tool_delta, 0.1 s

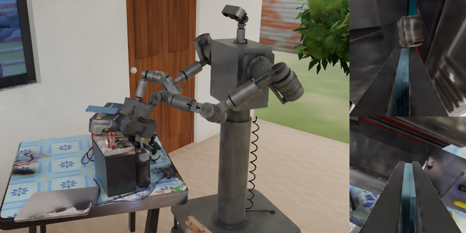R -215 732 1810, -25 94 -25, -70 0 71, 0. L -215 762 1716, -47 87 17, -83 -36 -44, 0. Camera 956, 0 34 94, 100 0 0

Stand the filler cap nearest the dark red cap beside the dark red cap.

R500500500500500500500 L502501497500501500500
